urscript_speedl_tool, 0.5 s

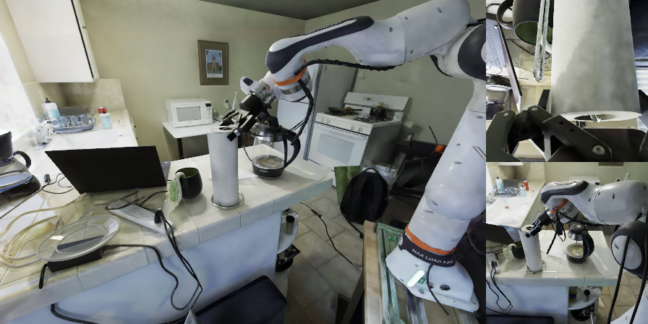R -66 192 631, -69 62 -37, 49 2 -87, 88. Camera 771, 1 42 91, 100 -1 0

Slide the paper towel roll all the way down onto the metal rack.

speedl(in_tool([-0.007, -0.001, -0.046, 0.00, 0.00, 0.00]), a=5)
rq_move(0)
